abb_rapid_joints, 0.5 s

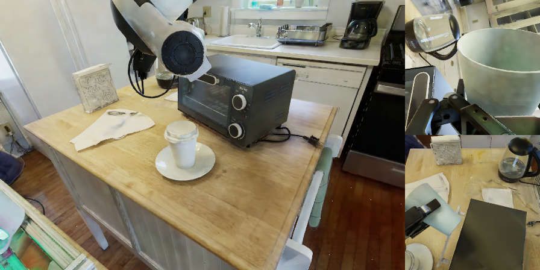R joints -20 5 -17 -136 99 99 -36, 572 -124 317, 77 63 -5, 19 -15 97, 78. Camera 24 -564 413, 70 47 -54, 54 -84 -4
MoveAbsJ [-20.4,5.5,-16.9,-135.9,99.3,99.1,-36.4], vmax, fine, tool0;
g_MoveTo 78.4;

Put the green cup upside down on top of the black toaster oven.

MoveAbsJ [-24.6,16.4,-19.2,-124.3,99.1,90.8,-49.8], vmax, fine, tool0;
g_MoveTo 78.8;
